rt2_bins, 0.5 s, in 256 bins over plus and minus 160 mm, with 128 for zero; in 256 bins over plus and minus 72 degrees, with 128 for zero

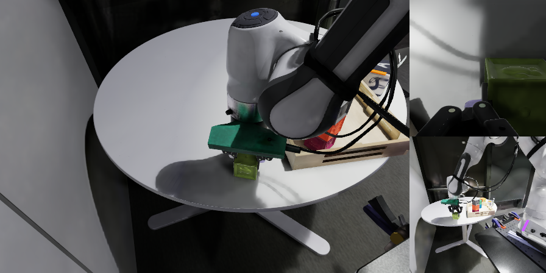R 485 323 30, 0 0 -100, 66 75 0, 48. Camera 142 548 547, 65 -24 -72, -42 -90 -8

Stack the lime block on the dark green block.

0 129 127 147 128 128 128 232
